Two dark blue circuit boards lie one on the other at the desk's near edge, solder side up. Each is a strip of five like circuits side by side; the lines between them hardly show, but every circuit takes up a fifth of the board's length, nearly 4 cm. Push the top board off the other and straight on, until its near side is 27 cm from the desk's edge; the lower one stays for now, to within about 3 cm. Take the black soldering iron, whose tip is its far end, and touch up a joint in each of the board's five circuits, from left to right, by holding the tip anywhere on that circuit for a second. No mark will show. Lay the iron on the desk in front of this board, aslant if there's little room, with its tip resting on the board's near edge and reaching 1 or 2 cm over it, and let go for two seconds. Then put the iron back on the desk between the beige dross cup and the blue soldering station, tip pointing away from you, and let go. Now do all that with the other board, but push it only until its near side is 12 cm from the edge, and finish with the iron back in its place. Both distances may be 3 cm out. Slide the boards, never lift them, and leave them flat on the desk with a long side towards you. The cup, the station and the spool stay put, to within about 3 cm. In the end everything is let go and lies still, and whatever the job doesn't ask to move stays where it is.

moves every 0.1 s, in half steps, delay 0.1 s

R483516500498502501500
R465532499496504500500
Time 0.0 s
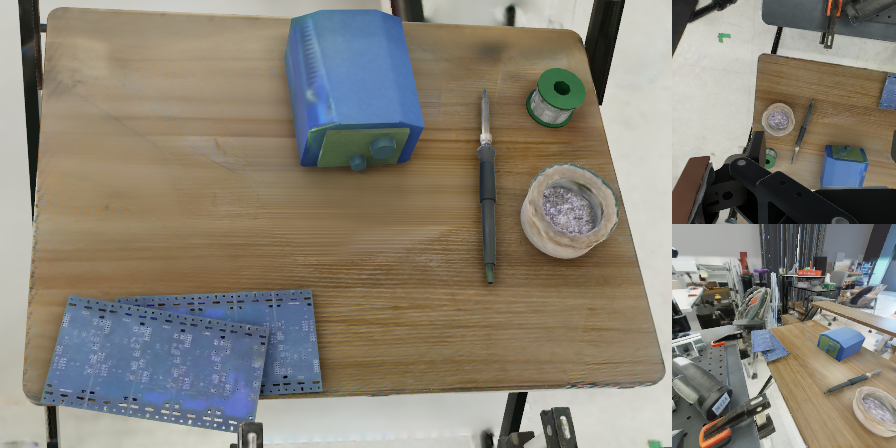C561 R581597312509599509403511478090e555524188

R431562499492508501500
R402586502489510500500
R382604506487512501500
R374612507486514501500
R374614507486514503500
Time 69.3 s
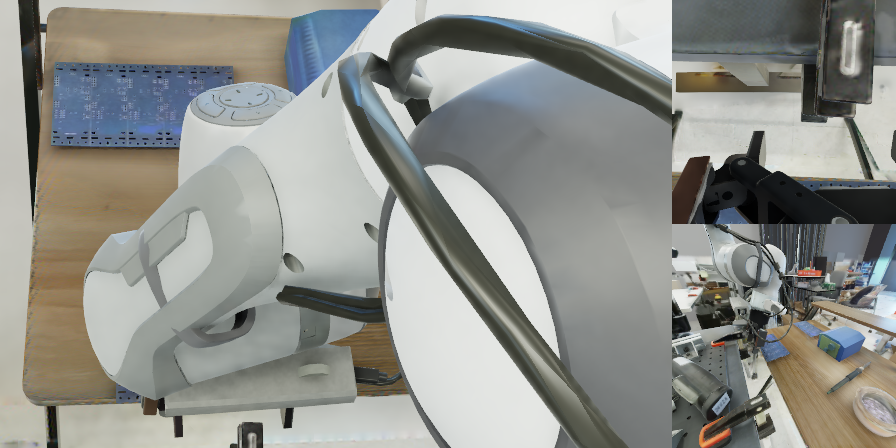C561 R507714306508593463401503487090e532551277

R487542522503504503500
R489538521503504503500
R488536520
R488534520
R488530520
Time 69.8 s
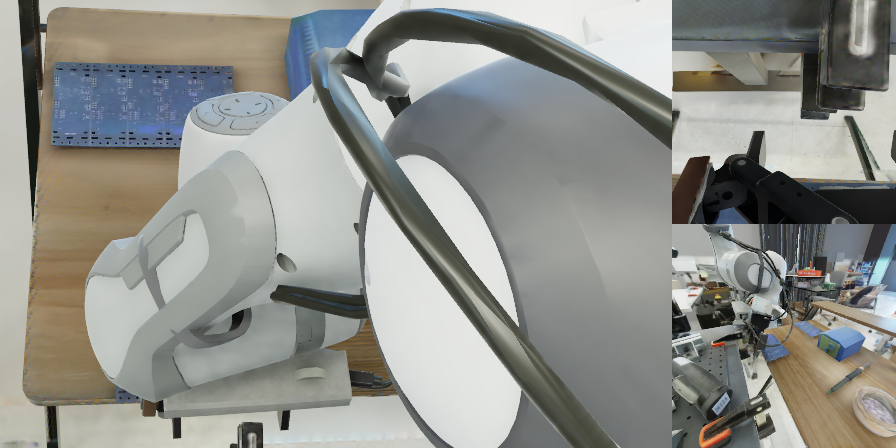C561 R507717306507593463401503488090e531553279

R488528520
R488526520
R490526519
R490526519
R491524514
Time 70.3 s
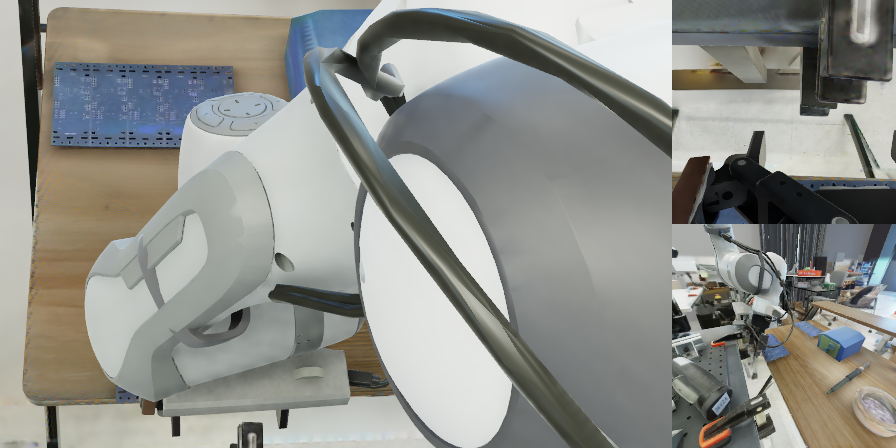C561 R507718307507593464401503488090e531554279

R491518510
R493510505
hold
R500496500
R502492499
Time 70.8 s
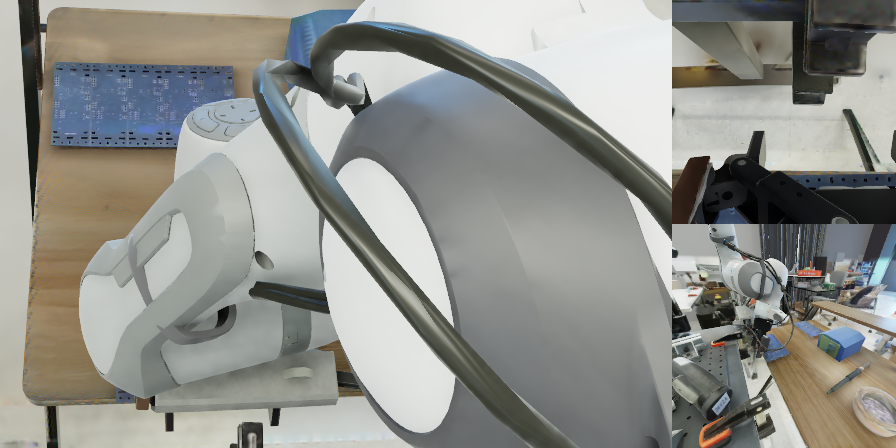C561 R505722309506593465401502490090e530557281

R504492499
R504492499
R501492497
R501492497
R501492497
R501492497
R501492497
R502494495
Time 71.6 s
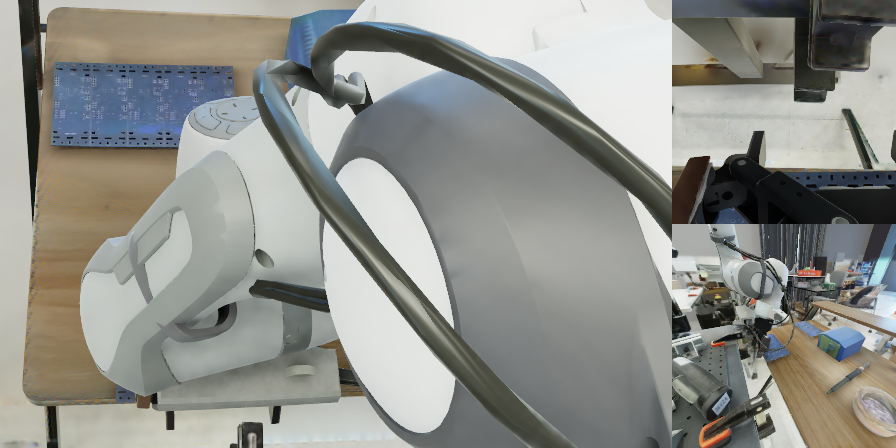C561 R505721309506593465401502489090e530557281

R502496495
R503496492
R503498492
R502498493
R501498497
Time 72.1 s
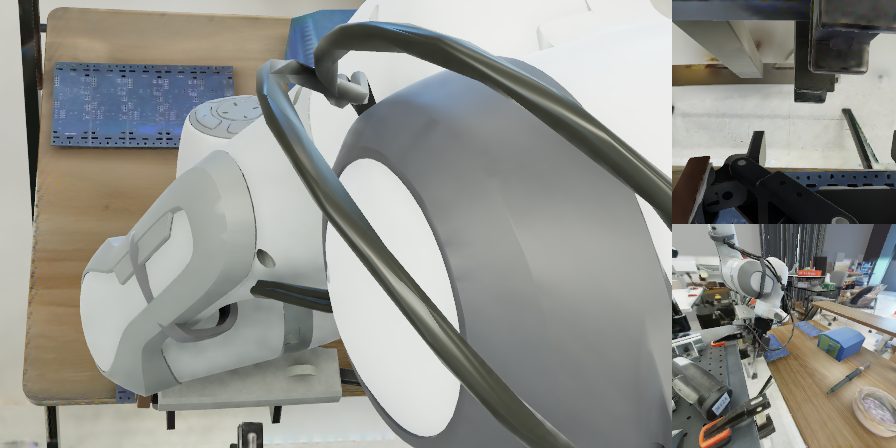C561 R505721309506593465401502489090e530557281

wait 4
R500502504503500501500
R498502512
R498502516507500502500
R496502523509500501500
R495502526510500503500
R497504525511500500500
